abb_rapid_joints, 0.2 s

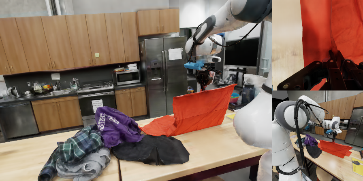R joints -24 1 6 -115 -1 119 71, 542 -179 307, 3 0 -100, 100 1 3, 9. Camera -212 437 576, 94 -23 -26, -26 -96 -10
MoveAbsJ [-23.8,1.0,5.6,-115.0,-0.7,119.2,70.6], vmax, fine, tool0;
g_MoveTo 9.2;

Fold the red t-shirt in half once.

MoveAbsJ [-22.5,9.3,6.0,-102.6,-2.3,113.4,73.8], vmax, fine, tool0;
g_MoveTo 0.2;
